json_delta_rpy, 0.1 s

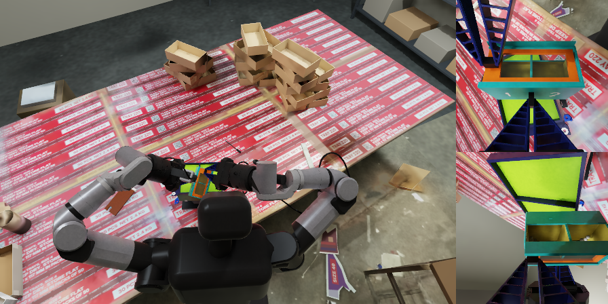R 314 37 314, 49 66 -57, -87 33 -36, 16. L 299 107 280, 14 -54 -83, -88 32 -36, 7. Camera -200 -37 1220, 55 -1 -83, -6 -100 -3

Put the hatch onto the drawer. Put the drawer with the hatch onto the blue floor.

{"right": {"position": {"x": -1.0, "y": 0.4, "z": -0.7}, "rotation": {"roll": 0.0, "pitch": 0.2, "yaw": 0.1}, "grip": 0.29}, "left": {"position": {"x": 0.4, "y": -0.2, "z": 0.5}, "grip": 0.00}}
